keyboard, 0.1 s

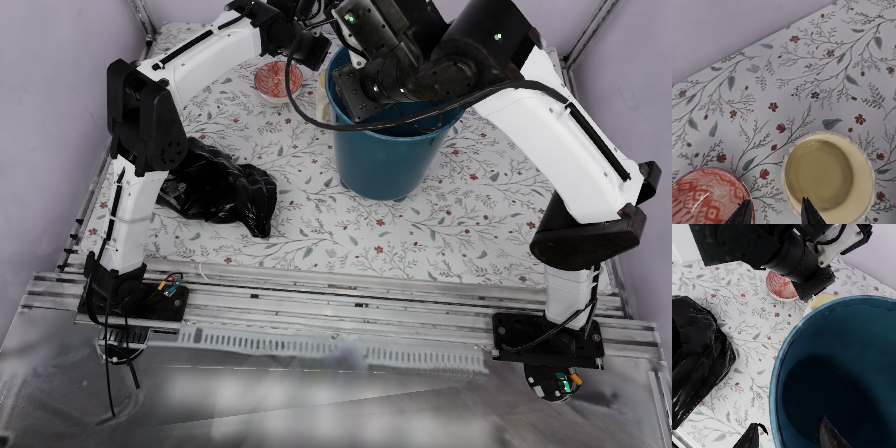R 32 424 419, -34 72 61, 83 -8 55, 39. L -31 607 693, 31 74 60, 83 10 -55, 30. Camera 768, 1 91 42, 100 -2 0

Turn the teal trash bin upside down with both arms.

R> d9 f3 s2 q2 l1 L> r2 i3 e3
